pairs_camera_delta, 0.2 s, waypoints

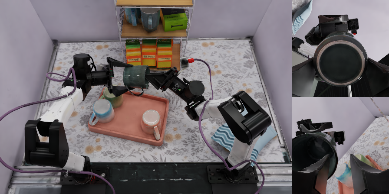R 15 -88 902, -78 -63 6, 24 -21 95, 36. L -61 -78 869, 92 -14 36, -1 -94 -33, 86. Camera 975, -3 -50 -86

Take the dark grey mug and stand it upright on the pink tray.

R: position x=-16 y=-2 z=+1 rotation rx=+0.3 ry=+0.1 rz=+0.1 | L: position x=+0 y=+1 z=+1 rotation rx=+0.0 ry=+0.1 rz=+0.4 grip=-41
